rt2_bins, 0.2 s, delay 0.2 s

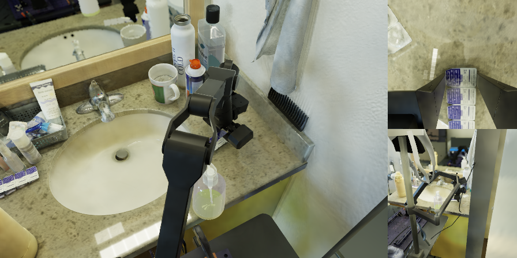R 327 -351 17, 3 -17 -99, -98 -19 0, 42. Camera -125 -12 725, 56 -30 -77, -48 -88 -1

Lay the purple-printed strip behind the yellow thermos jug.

0 128 128 136 128 129 128 152
